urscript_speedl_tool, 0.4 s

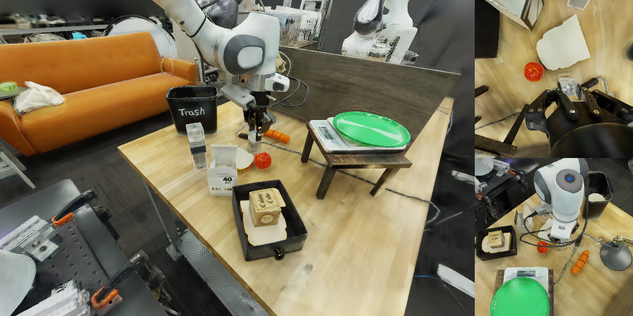R 65 373 585, -1 100 -1, -51 0 86, 38. Camera 445, 0 63 77, 100 -1 0

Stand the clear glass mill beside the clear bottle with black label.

speedl(in_tool([0.000, -0.001, -0.174, 0.00, 0.00, 0.00]), a=5)
rq_move(198)
